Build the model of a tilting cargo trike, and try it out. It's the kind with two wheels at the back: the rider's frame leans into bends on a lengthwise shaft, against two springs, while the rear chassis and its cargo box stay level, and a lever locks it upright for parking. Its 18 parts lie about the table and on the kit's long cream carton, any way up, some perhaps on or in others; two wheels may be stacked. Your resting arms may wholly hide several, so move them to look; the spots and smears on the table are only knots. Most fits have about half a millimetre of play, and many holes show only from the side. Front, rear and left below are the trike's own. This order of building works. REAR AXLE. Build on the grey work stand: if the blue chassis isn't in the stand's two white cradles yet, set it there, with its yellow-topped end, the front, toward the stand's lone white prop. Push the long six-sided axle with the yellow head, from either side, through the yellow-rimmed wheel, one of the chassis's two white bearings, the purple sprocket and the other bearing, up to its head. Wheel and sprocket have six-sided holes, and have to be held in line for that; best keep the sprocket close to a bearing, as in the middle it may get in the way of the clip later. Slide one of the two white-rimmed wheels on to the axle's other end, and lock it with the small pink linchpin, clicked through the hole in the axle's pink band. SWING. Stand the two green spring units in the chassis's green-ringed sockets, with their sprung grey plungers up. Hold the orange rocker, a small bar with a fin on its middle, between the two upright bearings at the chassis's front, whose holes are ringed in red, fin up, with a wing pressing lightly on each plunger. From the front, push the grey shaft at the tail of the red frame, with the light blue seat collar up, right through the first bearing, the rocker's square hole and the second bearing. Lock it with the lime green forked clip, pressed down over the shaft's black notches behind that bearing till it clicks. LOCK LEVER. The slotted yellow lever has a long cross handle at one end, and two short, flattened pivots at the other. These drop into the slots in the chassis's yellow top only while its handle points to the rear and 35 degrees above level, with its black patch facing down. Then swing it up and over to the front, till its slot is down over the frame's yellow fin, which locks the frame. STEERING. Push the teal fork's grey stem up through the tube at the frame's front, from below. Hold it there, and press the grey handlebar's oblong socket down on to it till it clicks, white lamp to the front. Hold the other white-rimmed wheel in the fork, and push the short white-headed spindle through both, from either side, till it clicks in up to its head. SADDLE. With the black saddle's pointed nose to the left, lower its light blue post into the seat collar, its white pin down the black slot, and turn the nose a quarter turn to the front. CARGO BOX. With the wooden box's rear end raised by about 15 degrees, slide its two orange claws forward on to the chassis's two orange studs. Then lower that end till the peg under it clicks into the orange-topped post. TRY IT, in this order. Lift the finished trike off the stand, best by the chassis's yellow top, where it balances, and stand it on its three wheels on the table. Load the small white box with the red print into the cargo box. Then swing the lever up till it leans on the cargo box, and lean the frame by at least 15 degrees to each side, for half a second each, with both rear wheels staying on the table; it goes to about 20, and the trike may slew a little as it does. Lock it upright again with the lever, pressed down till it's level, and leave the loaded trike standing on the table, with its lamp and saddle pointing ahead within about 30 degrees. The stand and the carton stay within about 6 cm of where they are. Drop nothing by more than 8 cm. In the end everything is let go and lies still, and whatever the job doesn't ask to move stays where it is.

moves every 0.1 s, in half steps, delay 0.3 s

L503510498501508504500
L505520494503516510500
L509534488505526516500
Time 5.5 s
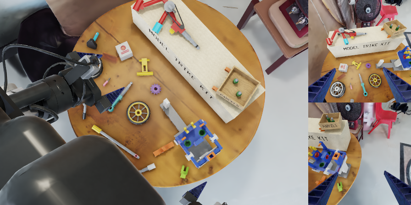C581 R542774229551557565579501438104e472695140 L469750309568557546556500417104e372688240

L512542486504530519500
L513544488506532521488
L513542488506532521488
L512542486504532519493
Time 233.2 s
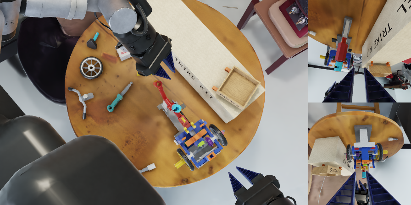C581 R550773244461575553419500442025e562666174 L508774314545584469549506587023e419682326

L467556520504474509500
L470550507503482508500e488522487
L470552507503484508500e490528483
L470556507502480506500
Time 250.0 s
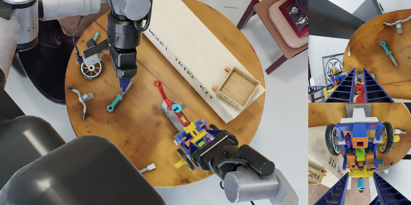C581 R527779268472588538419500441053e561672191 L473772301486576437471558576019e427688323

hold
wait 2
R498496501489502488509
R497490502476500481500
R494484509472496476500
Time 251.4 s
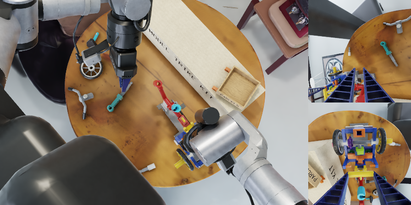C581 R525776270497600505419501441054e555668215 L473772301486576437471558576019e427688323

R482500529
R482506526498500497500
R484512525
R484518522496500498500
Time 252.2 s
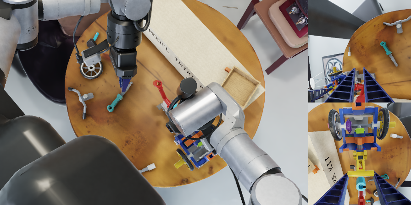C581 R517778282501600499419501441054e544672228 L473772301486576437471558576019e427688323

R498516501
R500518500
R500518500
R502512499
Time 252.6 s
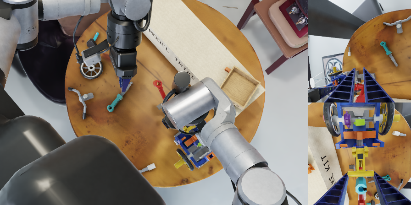C581 R515782284502600499419501441054e540676230 L473772301486576437471558576019e427688323

R503510498
R503512498
R503510498
R503510498
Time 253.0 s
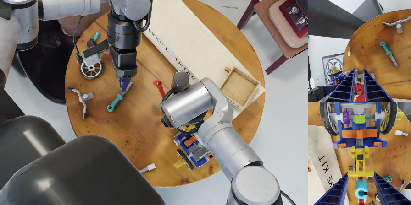C581 R515784284502600499419501441054e538677231 L473772301486576437471558576019e427688323

R502512496
R504512495
R504506495
R505502496
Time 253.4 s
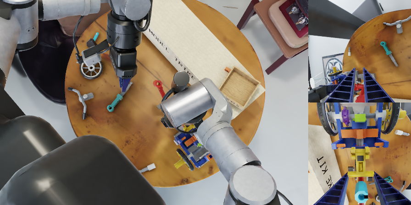C581 R515786284502600499419501441054e537678231 L473772301486576437471558576019e427688323

R503502498
R502502496
R504502495
R505502496
R503502498
R503502498
R503502498
R503502498
R503502498
R503502498
R503502498
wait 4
R502502499499500498514
R502500499499500498510
R495496504501500502505
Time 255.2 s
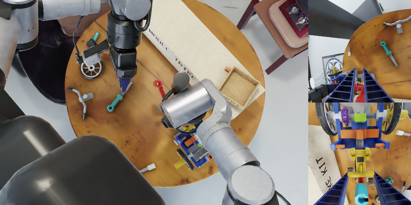C581 R515787284502600499419501441054e537679231 L473772301486576437471558576019e427688323

R495496504
R498498504
R497498502
R497488502
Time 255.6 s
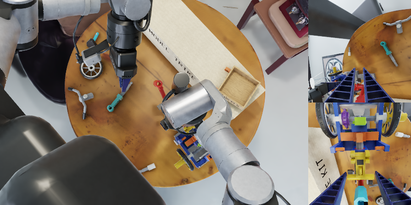C581 R516787283503600498419501441064e537679231 L473772301486576437471558576019e427688323

R498476501
R503458500
R500446500
R498466501
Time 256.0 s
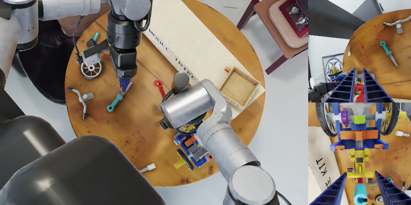C581 R515786284502600498419501441064e538678231 L473772301486576437471558576019e427688323

R498490501
hold
hold
hold
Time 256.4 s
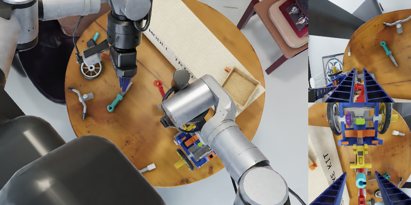C581 R515778284502600498419501441064e541673230 L473772301486576437471558576019e427688323

hold
R519496476 L484520502509498506500
R539494456 L466540505517498510500
R548496444 L454548505520498513512
R541494444 L454548505520496513512
R543494445 L455550504520498513508
R528496464 L470532503512500509500
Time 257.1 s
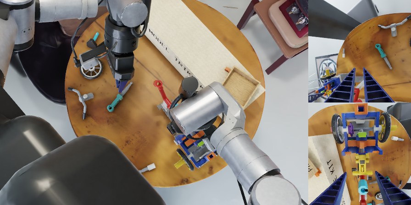C581 R521777278503600498419501441064e546672226 L469778301483581443467550580021e425688323

R527496462e521502459 L471532502512498509500
R535494454e527500447 L464544505518496511500
R546494445 L453550501520498513500
R528496467 L472532499510500507500
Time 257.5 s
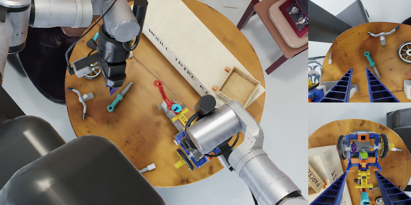C581 R529776269503600498419501441064e554669217 L461786303478585453462537585031e422689322

R528496464 L472534499512500509500
R535494454 L464544505518496511500
R546494445 L456548501518496511500
R528496464 L468534501512498509500
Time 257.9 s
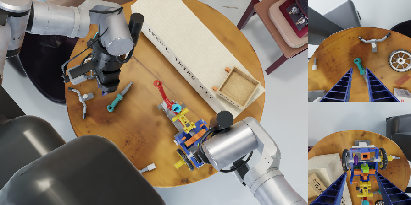C581 R537775259502600498419501441064e559667206 L454795304472589464458522588031e420692320

R522498469 L476528498508500507500
R518498471e506502465 L478530501509498506500e497520482
R521498472e505502466 L476528498509498506500e496520481
R516498481 L482522499506498505500
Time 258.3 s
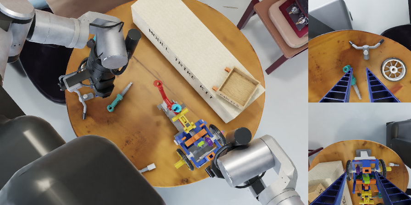C581 R545774251503600498419501441064e562664198 L448803305466590473455510589031e420695317

R514496485 L486518501
R509498486 L487516500504500502500
R507498490 L488514501
R504500492 L492510499502500503500
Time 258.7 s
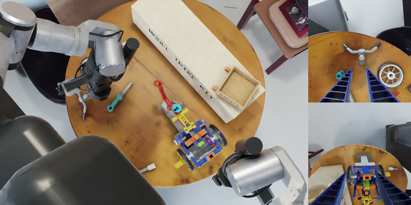C581 R549773246503600498419501441064e563664193 L444808305464590477454505589031e420698315

R504500492 L493510500
R504500489 L492510499504500502500
R504500489 L492508503
R502500493 L493506498
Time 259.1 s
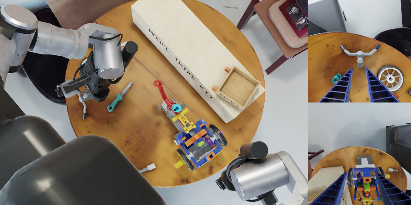C581 R550773244503600498419501441064e564663190 L442810305462590478454502589031e420699314

L497504500
L497502500
hold
hold
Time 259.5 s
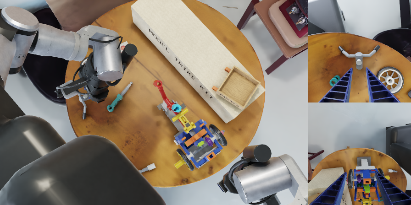C581 R551773243503600498419501441064e564662189 L442811305462590480454500589031e421699313

L492516496501500502495
L487530492501500502495
L486530491
L488524497
L490518497
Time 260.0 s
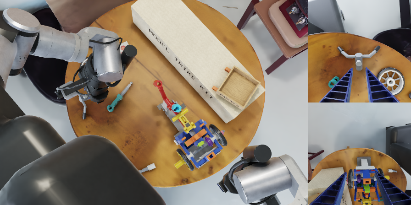C581 R551773243502600498419501441064e564662189 L441814304462590480454500589027e421700312

L493512498
L494510499
L494510499
L493510498
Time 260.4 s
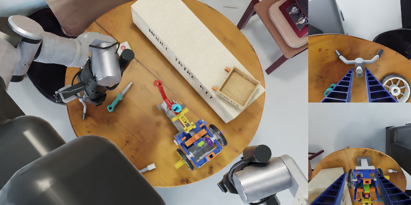C581 R551773243502600498419501441064e564662189 L439818303462590480454500589027e422702309

L495512496
L496510498
L494508499
L497504500500500503474
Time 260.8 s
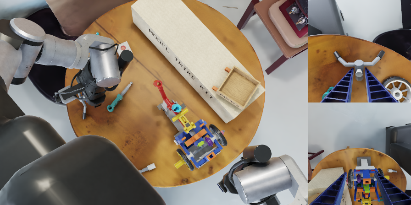C581 R551773243502600498419501441064e564662189 L438820303462590480454500589027e423703308

L497502500500500503474
L500500500500500500483
L500500500500500500483
L500500500500500500483
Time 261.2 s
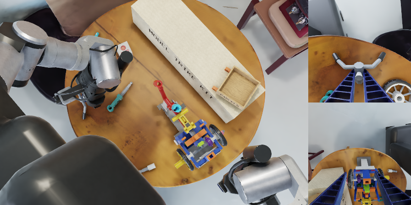C581 R551773243502600498419501441064e564662189 L437821303461590480454499589018e424704307

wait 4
R487492510502492499500 L503472500500498500490
R474484519503482498500 L506446498497496500490
R466478528506476498466 L525438494492490499490
R463478530506476498466 L539440486486482501490
R464480529505476496480 L546442491487480500490
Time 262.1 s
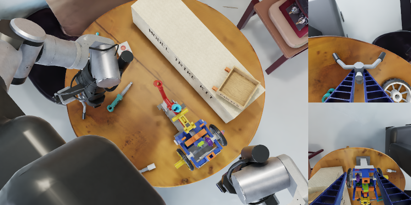C581 R549772244503600499423502437064e564662190 L437816303460589479452499588018e422702310

R464478532506474498500 L545442493487480500490
R462476533506474498500 L547442489486478501490
R467478530506478498500 L544452495487480500490
R466478531508476497500e496506515 L542454493486482501490
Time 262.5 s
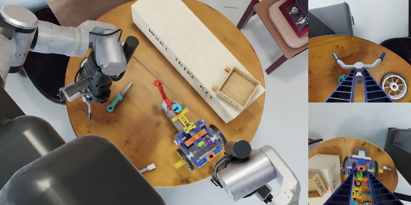C581 R541767250504600504435505424032e564661194 L445804299463586464440508580018e421698314

R465476534508474497500e495506516 L542448493485478504490
R463478530506478498500 L542454493488480501490e508498501
R466476531506478498500 L543454490487480500490e507500500
R459474536508472497500 L546450485483476500490
